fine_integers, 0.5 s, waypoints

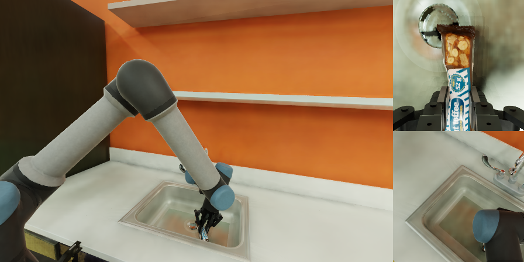R 477 -330 -84, -13 22 -97, 49 -83 -26, 18. Camera -128 -468 456, 94 30 -17, 31 -95 5
47737,-33000,-8365,-27866,-7604,982,1771

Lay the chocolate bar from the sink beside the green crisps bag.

48002,-33260,-6612,-27853,-7600,980,0
